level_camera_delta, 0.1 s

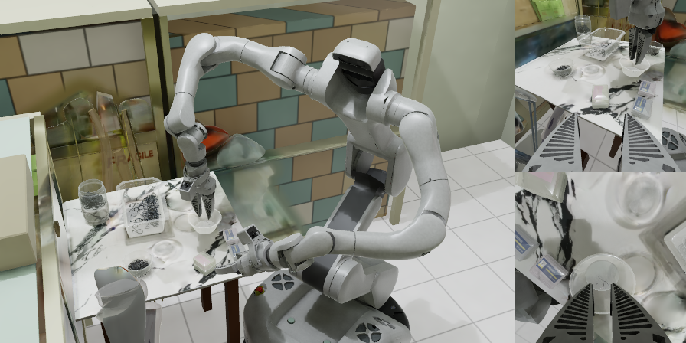R -185 1211 1506, 5 99 12, -92 0 40, 29. L -86 1177 1224, -55 64 54, 70 0 72, 79. Base. Camera 1276, 0 56 83, 100 0 0

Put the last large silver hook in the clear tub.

R476476474496500502493 L500500500500500500501
